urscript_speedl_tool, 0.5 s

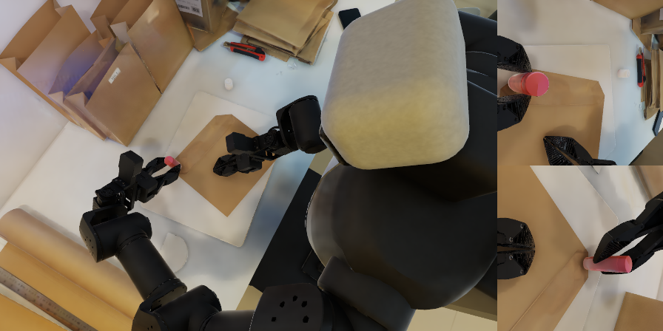R -101 933 259, -73 68 -10, -13 0 99, 0. L -226 902 269, 46 64 62, 82 -5 -57, 27. Camera 949, 0 96 28, 100 0 0

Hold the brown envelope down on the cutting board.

speedl(in_tool([0.001, 0.001, 0.001, 0.00, 0.00, 0.00]), a=5) # right
rq_move(255) # right
speedl(in_tool([0.001, 0.000, 0.001, 0.00, 0.00, 0.00]), a=5) # left
rq_move(255) # left
